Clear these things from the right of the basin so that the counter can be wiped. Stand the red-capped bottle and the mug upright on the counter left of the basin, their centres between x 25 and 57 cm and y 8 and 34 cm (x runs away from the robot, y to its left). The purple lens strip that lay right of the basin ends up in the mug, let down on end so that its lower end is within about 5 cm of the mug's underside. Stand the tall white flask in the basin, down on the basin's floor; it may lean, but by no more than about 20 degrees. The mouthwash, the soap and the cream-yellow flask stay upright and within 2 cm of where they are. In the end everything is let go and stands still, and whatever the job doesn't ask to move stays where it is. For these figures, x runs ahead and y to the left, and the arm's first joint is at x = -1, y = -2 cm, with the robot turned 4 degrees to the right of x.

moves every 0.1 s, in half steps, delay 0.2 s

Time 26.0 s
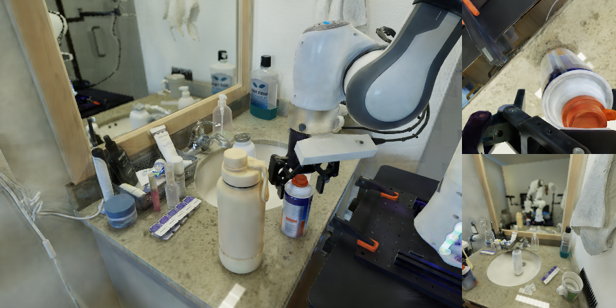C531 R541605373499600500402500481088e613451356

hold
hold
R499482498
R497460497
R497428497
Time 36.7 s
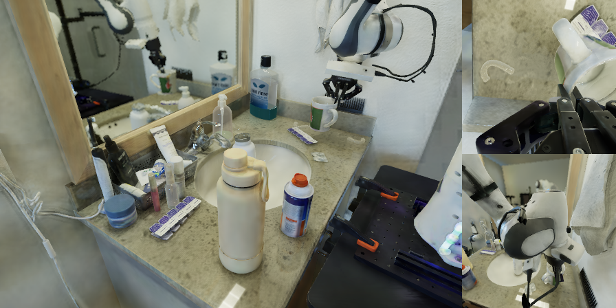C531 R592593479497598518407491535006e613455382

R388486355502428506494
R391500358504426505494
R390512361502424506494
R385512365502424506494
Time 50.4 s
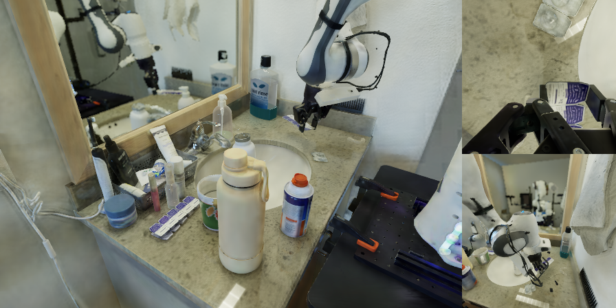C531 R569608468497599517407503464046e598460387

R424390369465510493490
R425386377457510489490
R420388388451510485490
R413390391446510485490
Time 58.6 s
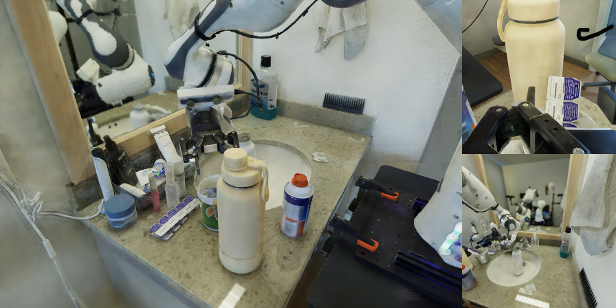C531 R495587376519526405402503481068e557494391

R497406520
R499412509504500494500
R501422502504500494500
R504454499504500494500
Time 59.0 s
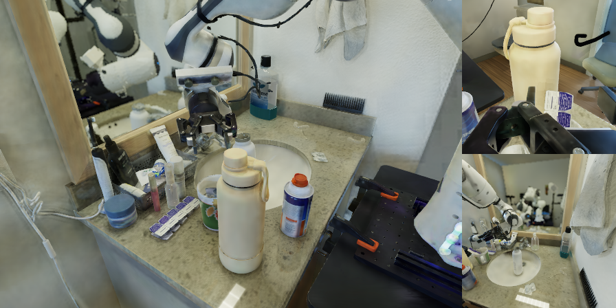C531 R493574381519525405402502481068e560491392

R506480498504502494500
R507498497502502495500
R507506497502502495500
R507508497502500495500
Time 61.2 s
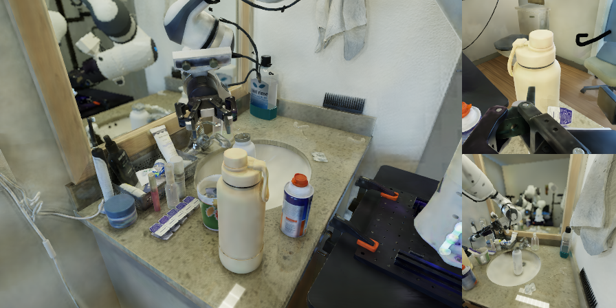C531 R494568381519527406402504481068e562487391

hold
hold
hold
hold
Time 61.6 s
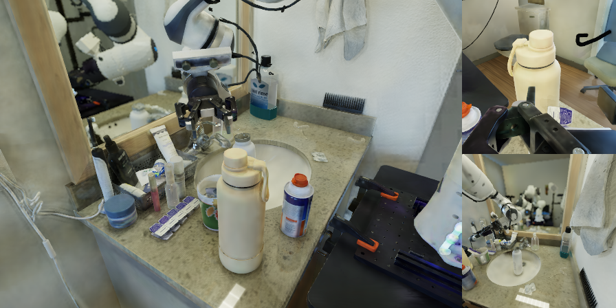C531 R494568381519527406402504481068e562487391

hold
hold
hold
hold
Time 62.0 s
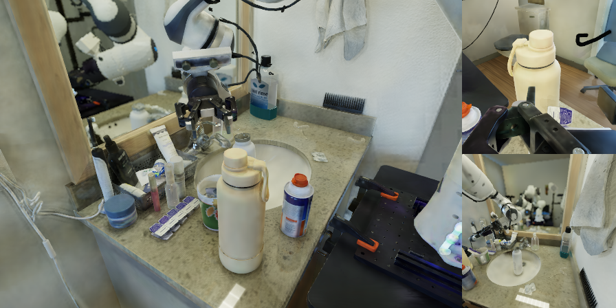C531 R494568381519527406402504481068e562487391

done
